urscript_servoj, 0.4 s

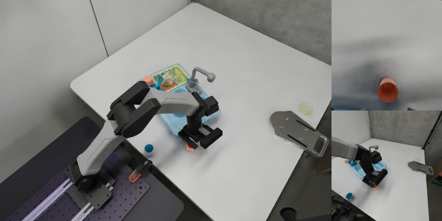R joints -20 135 98 -50 18 80, 413 -160 102, -6 -30 -95, -98 18 1, 62. Camera 65 -321 897, 40 36 -84, 66 -75 0
servoj([-0.3457, 2.3606, 1.7079, -0.8713, 0.3107, 1.3981])
rq_move(41)

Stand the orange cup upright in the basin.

servoj([-0.3652, 2.4189, 1.6781, -0.7823, 0.3062, 1.3775])
